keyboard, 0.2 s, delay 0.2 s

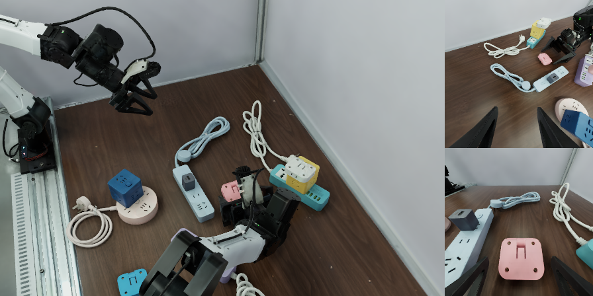R 43 867 653, -38 34 86, 92 2 40, 92. L -180 709 822, 75 66 -5, -7 0 -100, 61. Camera 896, 0 73 69, 100 0 0

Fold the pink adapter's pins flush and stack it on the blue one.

R> s1 L> x1
